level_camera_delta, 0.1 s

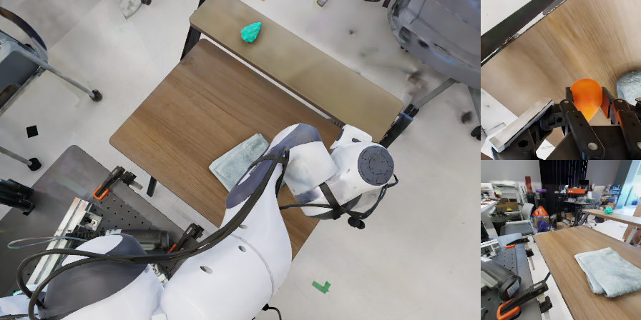R 210 880 236, -6 97 25, -94 3 -33, 36. Camera 948, 0 96 28, 100 0 0

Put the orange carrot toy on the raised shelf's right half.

R494451526501529502464
